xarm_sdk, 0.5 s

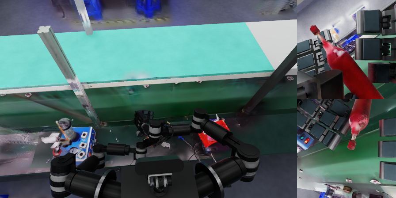R 414 -22 162, 8 -88 -47, -100 -9 0, 56, tips -112 -61 134, -118 -124 136, -94 -143 136, -69 -161 128. L 418 -42 119, 88 48 -1, 48 -88 1, 10, tips -112 69 128, -102 103 124, -64 103 115, -41 120 109. Camera -154 39 1380, 55 -3 -84, -8 -100 -1
right.set_servo_cartesian([413.5, -22.3, 161.7, 180.0, -62.1, -84.7])
right.set_gripper_position(417)
right.move_thumb(-112.0, -60.9, 133.7)
right.move_index(-118.4, -123.7, 136.4)
right.move_middle(-93.9, -142.9, 135.6)
right.move_ring(-69.3, -160.6, 128.0)
left.set_servo_cartesian([417.6, -41.9, 119.3, 156.4, -89.2, 52.4])
left.set_gripper_position(77)
left.move_thumb(-112.4, 69.5, 127.6)
left.move_index(-101.5, 103.1, 123.9)
left.move_middle(-64.0, 102.7, 114.9)
left.move_ring(-41.4, 120.3, 109.3)

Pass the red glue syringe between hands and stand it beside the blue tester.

right.set_servo_cartesian([407.6, 17.3, 168.2, 180.4, -62.1, -84.9])
right.set_gripper_position(403)
right.move_index(-117.3, -122.4, 136.2)
right.move_middle(-93.0, -141.7, 135.5)
right.move_ring(-68.4, -159.4, 127.9)
left.set_servo_cartesian([417.7, -41.8, 119.2, 156.8, -89.3, 52.0])
left.set_gripper_position(69)
left.move_thumb(-112.1, 68.9, 128.1)
left.move_index(-101.1, 102.8, 124.7)
left.move_middle(-64.3, 103.0, 114.9)
left.move_ring(-41.8, 120.9, 109.6)
